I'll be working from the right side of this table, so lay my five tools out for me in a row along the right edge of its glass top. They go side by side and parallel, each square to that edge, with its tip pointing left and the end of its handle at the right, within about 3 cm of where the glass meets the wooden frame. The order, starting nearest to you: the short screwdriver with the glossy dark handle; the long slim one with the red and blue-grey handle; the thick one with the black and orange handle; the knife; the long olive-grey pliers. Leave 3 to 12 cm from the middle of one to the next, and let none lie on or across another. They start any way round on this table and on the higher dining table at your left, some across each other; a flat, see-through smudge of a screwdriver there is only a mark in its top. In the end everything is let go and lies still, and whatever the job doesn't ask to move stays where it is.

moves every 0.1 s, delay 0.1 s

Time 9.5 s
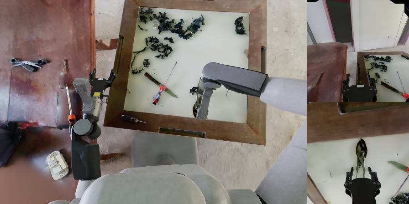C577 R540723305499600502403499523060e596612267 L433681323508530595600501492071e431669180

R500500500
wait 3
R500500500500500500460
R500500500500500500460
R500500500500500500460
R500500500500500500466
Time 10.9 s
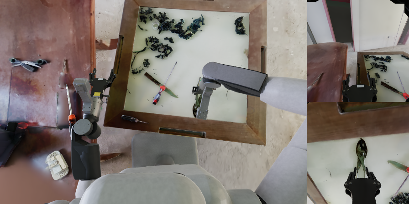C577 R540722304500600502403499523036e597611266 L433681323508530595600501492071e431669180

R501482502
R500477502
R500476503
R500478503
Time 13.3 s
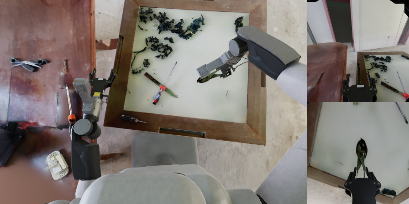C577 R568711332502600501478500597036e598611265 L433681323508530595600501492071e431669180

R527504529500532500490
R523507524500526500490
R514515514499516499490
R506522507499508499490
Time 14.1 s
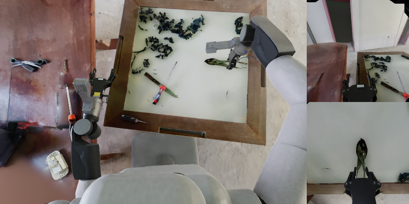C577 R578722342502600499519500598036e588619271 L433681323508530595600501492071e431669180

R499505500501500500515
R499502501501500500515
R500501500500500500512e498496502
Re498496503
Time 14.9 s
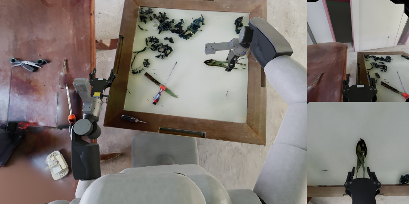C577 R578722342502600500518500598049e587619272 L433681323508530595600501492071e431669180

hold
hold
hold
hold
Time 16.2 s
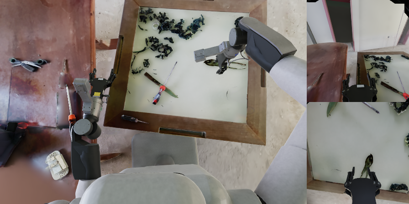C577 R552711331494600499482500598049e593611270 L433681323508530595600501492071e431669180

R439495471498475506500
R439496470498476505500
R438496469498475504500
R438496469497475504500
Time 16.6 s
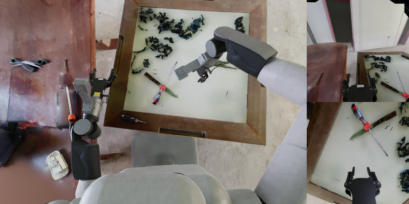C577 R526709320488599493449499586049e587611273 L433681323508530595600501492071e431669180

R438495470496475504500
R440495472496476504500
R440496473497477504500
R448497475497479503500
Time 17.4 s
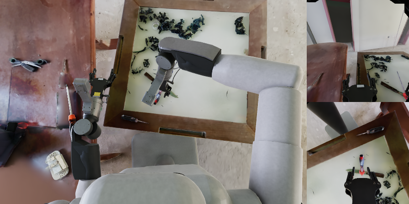C577 R489706303487597478413500550049e564611282 L433681323508530595600501492071e431669180

R497500499
hold
hold
hold
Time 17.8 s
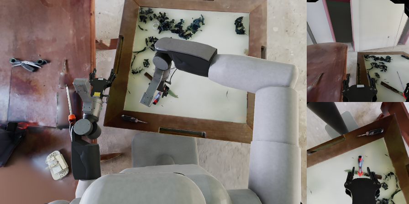C577 R489707303487597478413500550049e562612283 L433681323508530595600501492071e431669180

R499510497
R497520495
R496527493
R496529492
R497524493e490507500
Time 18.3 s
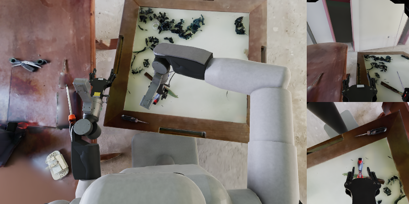C577 R487717300487597478413500550049e560615283 L433681323508530595600501492071e431669180

R498519494e492504500
R499511498
R499507499
R499503500500501500460
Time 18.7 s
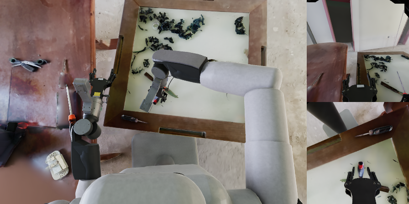C577 R487721299487597478413500550049e558616283 L433681323508530595600501492071e431669180

R500502500500501500460
R500501500500500500464
R500501500500500500475
R500501500500500500475
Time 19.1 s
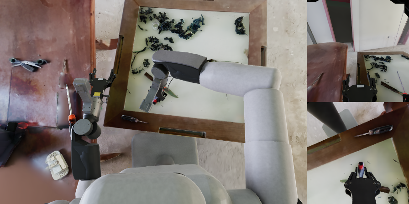C577 R487721299487597478413500550026e557616283 L433681323508530595600501492071e431669180

R500501500500500500475e498495501
R500497500e499492502
R501492500
R500483501
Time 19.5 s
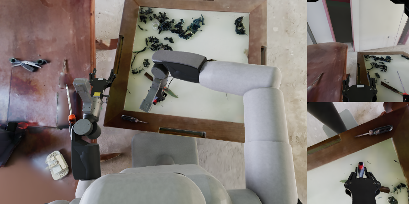C577 R487719299488597477413500550026e558614283 L433681323508530595600501492071e431669180

R501476502
R500476503
R500479503
R500488502
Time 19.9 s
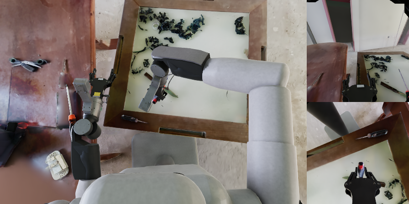C577 R487712299488597478413500550026e559611283 L433681323508530595600501492071e431669180

R499494502
R500498501
R500498501
R500498501
R500498501
hold
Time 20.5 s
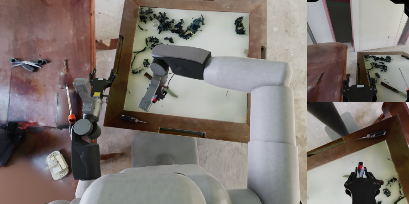C577 R487711299487597478413500550026e560609283 L433681323508530595600501492071e431669180

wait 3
R510500501503495499490
R520500501505489498490
R536500501508480497490
R548500502511473497490
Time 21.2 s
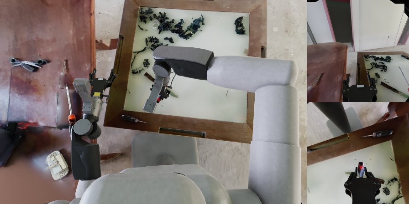C577 R498711300495599486404499529026e567605282 L433681323508530595600501492071e431669180

R558500501512469498490
R563499500511466499490
R566499499508466500490
R566499499506466501490
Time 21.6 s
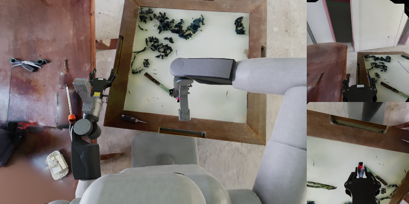C577 R520711300499600499402499483026e580599277 L433681323508530595600501492071e431669180

R567499498502466500490
R567499497498466499490e550509466
R567500499495466496490e540512470
R566502496492467495490
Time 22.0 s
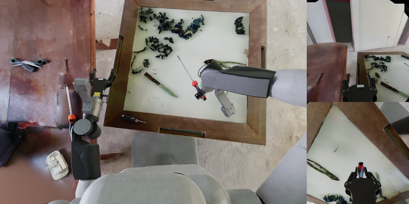C577 R548711300501600499427501432026e597596266 L433681323508530595600501492071e431669180

R569501497491466490490
R577500497490463486490e499476498
R578498497490463483490e493473502
R575496498491464481490e493478502
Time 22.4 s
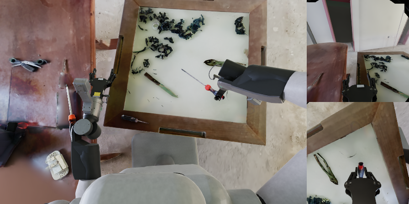C577 R566712300513599495456501410026e600594263 L433681323508530595600501492071e431669180

R561500498493471483490e495489502
R542506498496481488490
R520515497498491494490
R508521496499497497490
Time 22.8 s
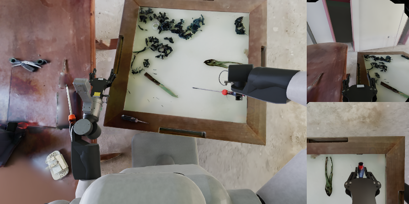C577 R585715300532595496486500401026e599592264 L433681323508530595600501492071e431669180

R504520497
R501517498
R501512498
R501508498
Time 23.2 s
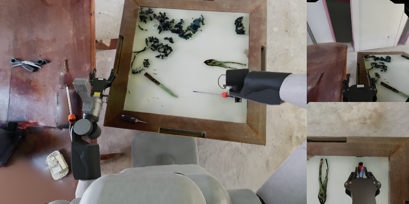C577 R585720299533594496487500401026e598596266 L433681323508530595600501492071e431669180

R500505499499500500515
R500503500499500500515
R500501500500500500512
hold
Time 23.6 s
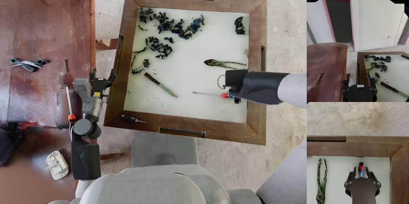C577 R585721300532595496487500401039e597597266 L433681323508530595600501492071e431669180

R500501498
R501501498
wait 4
R500493500
R500487500
R494478503500501501500
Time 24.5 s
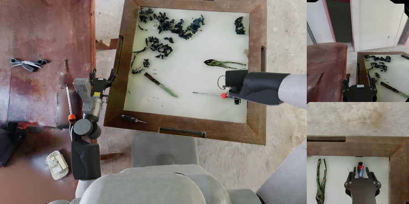C577 R585719299532595496487500401039e598595266 L433681323508530595600501492071e431669180

R488473504
R469479509501505504500
R452487511501508506500
R440493515502508507500
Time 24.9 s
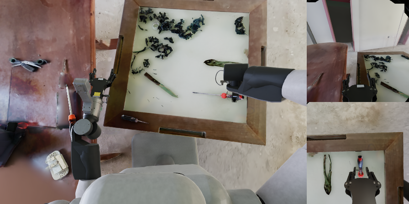C577 R574711301527596493479499402039e596593267 L433681323508530595600501492071e431669180

R434497515502509508500
R430498515502509509500e475515519
R429499515503509509500e473515518
R430498515504510508500
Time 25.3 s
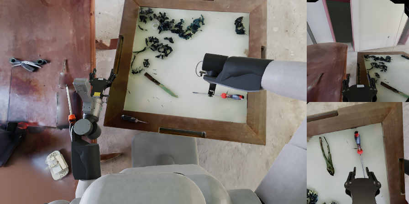C577 R543709309513599495462500407039e586600274 L433681323508530595600501492071e431669180

R430498514503510508500
R429499512503510509500e468514515
R430498514505509509500
R432497515505509508500
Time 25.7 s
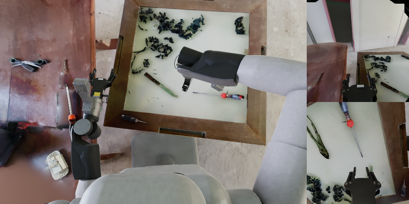C577 R518708314502600499450500414039e575605279 L433681323508530595600501492071e431669180

R433498512504509509500e463508510
R440499510505508508500e463498509
R450497512506507505500
R463497509504505504500
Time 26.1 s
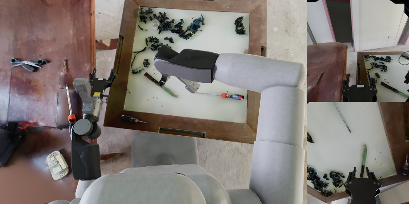C577 R494707319492599506438500421039e564608283 L433681323508530595600501492071e431669180

R473499506502503503500
R487500503e486492502
R494500501e492490501
R500498503
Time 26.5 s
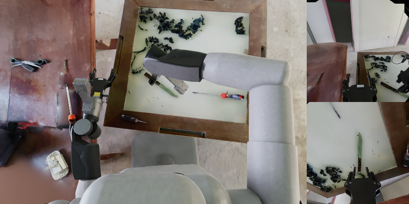C577 R487707321490599508436500423039e558607284 L433681323508530595600501492071e431669180

R499498501
hold
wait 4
R498510501
R497520502
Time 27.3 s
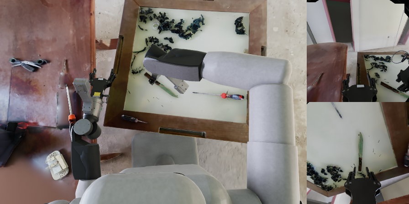C577 R486709322489599509436500423039e555608284 L433681323508530595600501492071e431669180

R498529502
R498531501e485511499
R499526500e486507500
R501519501
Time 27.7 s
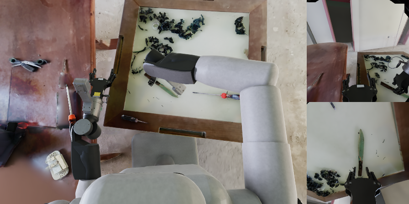C577 R485719322489599508436499423039e552612284 L433681323508530595600501492071e431669180

R500511501
R500507500
R500504500500500500461
R501503500500500500461
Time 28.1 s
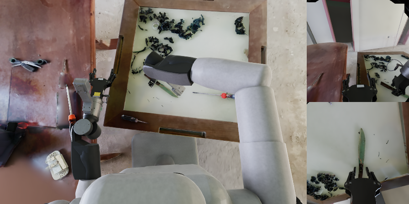C577 R485722323489599508436500423022e550613284 L433681323508530595600501492071e431669180

R501502500500500500475
R501501500500500500483
R501502500500500500483
R501502500500500500483
R501497500
R501493500e499491501
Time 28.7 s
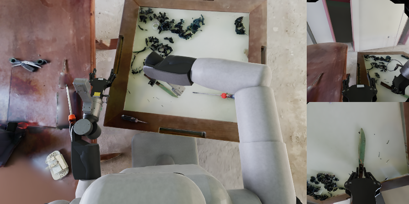C577 R485722322489599508437499423018e550612284 L433681323508530595600501492071e431669180

R501483500e502484502
R501475503
R501476504
R500479504
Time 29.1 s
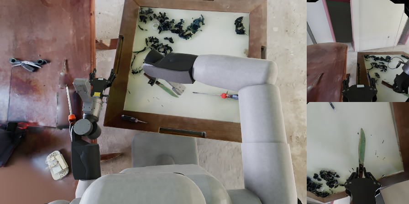C577 R485714322489599508437499423018e551608284 L433681323508530595600501492071e431669180

R500488502
R500494502
R501498501
R501498502
